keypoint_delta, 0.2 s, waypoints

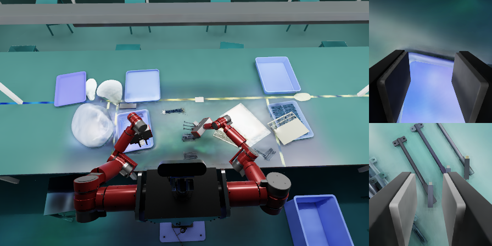R 93 1330 687, -43 83 36, 64 0 77, 20. L -263 1242 523, 6 98 -16, -93 0 -38, 35. Camera 1376, 1 88 48, 100 -1 0

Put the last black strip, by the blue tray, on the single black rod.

R500499500497500496503500503 L500500500497501498505501501
